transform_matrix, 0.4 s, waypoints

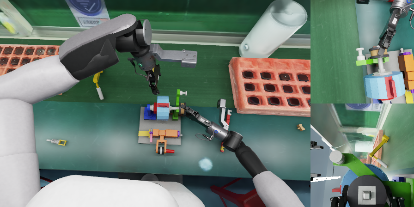R 371 -149 120, 52 86 2, 4 0 -100, 59. L 433 -32 259, 0 -24 -97, -100 9 -2, 69. Camera 142 -32 841, 33 1 -94, 4 -100 0
right matrix: 0.856 0.037 0.516 0.371 -0.517 0.005 0.856 -0.149 0.029 -0.999 0.023 0.120; gripper: 0.059
left matrix: -0.094 -0.996 0.000 0.433 -0.967 0.091 -0.240 -0.032 0.239 -0.022 -0.971 0.259; gripper: 0.069

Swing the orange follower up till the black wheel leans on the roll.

right matrix: 0.854 0.036 0.520 0.371 -0.520 0.006 0.854 -0.150 0.028 -0.999 0.024 0.120; gripper: 0.070
left matrix: -0.097 -0.995 -0.012 0.433 -0.963 0.097 -0.250 -0.032 0.250 -0.013 -0.968 0.259; gripper: 0.070
